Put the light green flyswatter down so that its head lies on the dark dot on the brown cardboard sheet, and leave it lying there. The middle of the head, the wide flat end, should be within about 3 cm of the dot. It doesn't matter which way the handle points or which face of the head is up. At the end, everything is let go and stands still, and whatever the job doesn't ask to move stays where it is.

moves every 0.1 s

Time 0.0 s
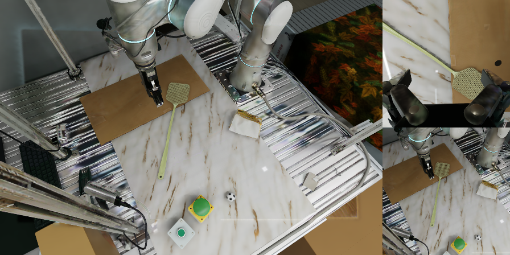C562 R466682373502600500548499412094e556529429

R511505503500496500500e505499504
R534516510499487501500e518497513
R555526519499480501500e528496520
R555526523501483500500e526497518
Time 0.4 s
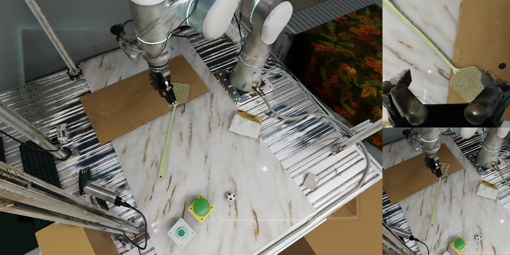C562 R478688377500600498564499423094e561528432

R533515516502493499500e514499509
R511505506
hold
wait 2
R499502498500497501500e498500499
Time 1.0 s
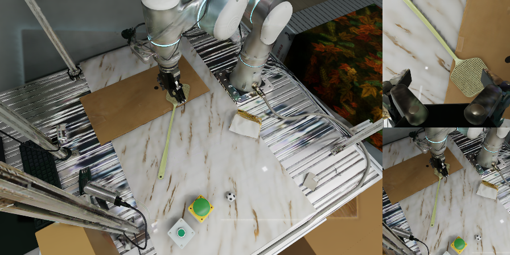C562 R483691379500600499567500426094e563528434

R496511494500490501500e488501492
R496524490501481500500e474503483
R497536489501475499500e463506475
R500543487501472498500e458509471
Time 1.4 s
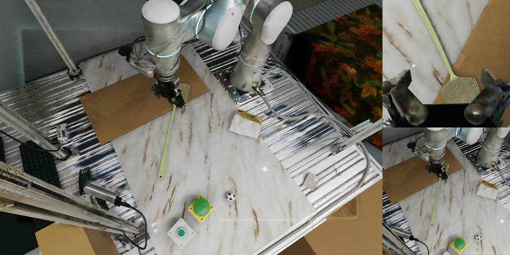C562 R480697374498600498584501446094e556529429

R503545488502472498500e457512469
R507543488502474498500e461514470
R509537492501479498500e469513474
R508526497501487498500e480509482
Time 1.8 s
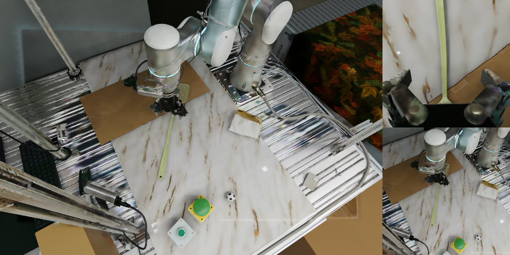C562 R481713368499600499599500484094e542533418

R505513502502496498500e490505491
R502505501
hold
hold
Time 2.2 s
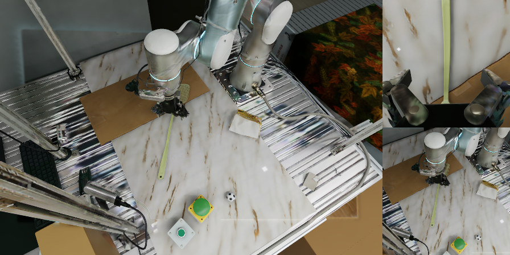C562 R482715369501600500599499485094e539534416

hold
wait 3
R500506500500500500466
R500512500500500500466
R502516502500500500468
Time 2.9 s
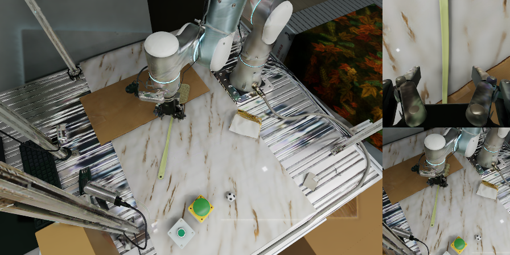C562 R481717367500600499599500486066e538535415

R503512504500500499487
R503511505
R500510502
R500509501
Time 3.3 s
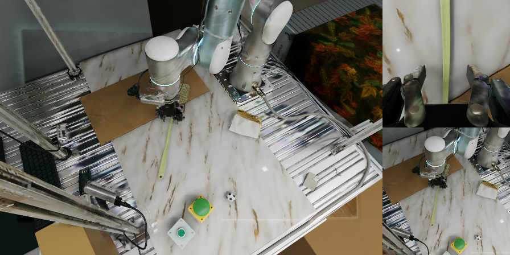C562 R481721368501600499599499486060e534537412

R501506502
R501503501500500500460
R501502501500500500460
R501501501500500500460
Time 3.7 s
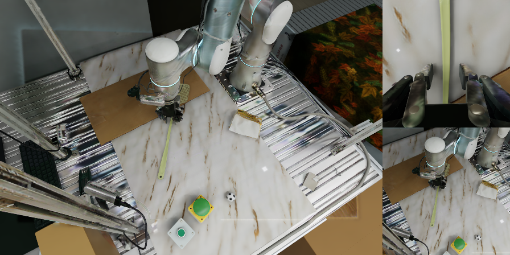C562 R481722368501600499599499486030e534538411

R501500501500500500461
R501500500500500500478
R500500500500500500485
R500500500500500500490
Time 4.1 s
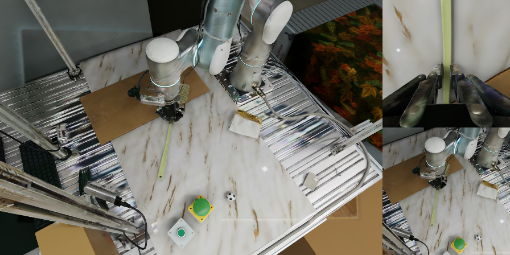C562 R481723369501600499599499485011e534538411

R500500500500500500490
R500500500500500500490
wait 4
R500494500
R500488500
R499486498
R498485496
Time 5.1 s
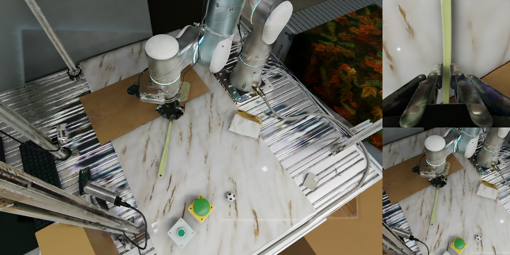C562 R482720369501600500599499485011e536536413

R499484497
R498483497
R498482497
R498482497
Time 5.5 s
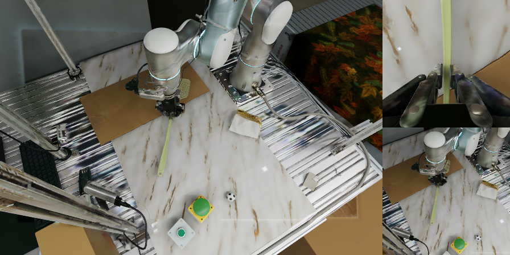C562 R482714370501600500599499485010e540534417

R498488496
R498494496
R500498499
hold
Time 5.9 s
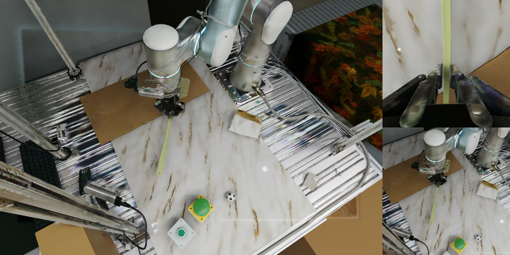C562 R482711369501600499599499485010e541533419

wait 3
R483502503e492503496
R445506515e473512491
R412512532e456520488
R417512536500505501490e459520491
